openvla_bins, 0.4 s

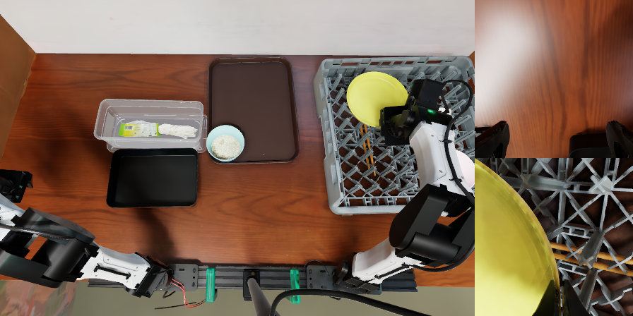R 427 -90 853, 13 -7 99, 9 99 6, 3. L -531 102 731, -12 33 94, 9 -93 35, 65. Camera 903, -1 -34 -94

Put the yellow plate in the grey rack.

128 128 128 128 128 127 84 128 128 128 128 128 128 183
